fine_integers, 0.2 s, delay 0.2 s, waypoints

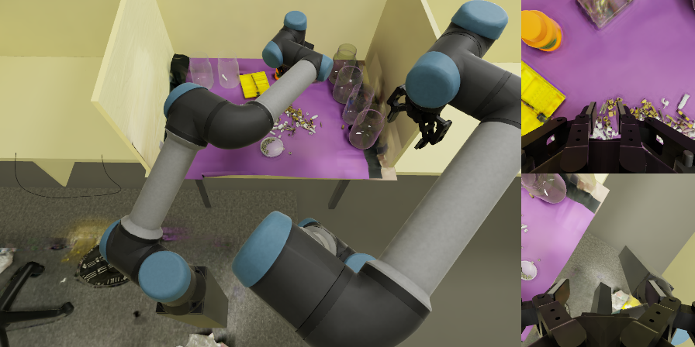R 301 -334 425, -3 1 -100, -85 -52 2, 85. L 790 -103 106, 6 -2 -100, -57 -82 -1, 24. Camera -152 11 1017, 49 0 -87, 1 -100 1
30079,-33398,42529,27383,-15333,-542,8493,79011,-10285,10625,29930,-9304,941,2386

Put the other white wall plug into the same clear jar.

30083,-33403,42528,27384,-15329,-534,8495,72913,-18484,6257,28403,-13475,175,2379
